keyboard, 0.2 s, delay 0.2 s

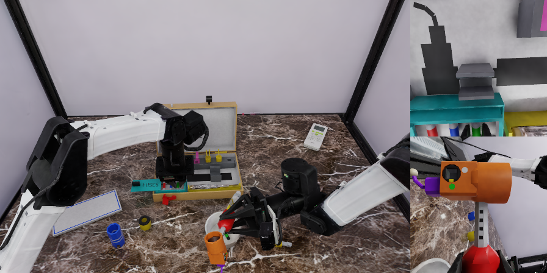R 42 545 345, -96 13 -26, -22 -89 40, 30. L -87 624 525, 0 100 9, 100 0 5, 13. Camera 663, -1 65 76, 100 1 0

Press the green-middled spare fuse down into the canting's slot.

R> a8 r9 s3 i3 q2 j2 x12 L> r15 s2 x11
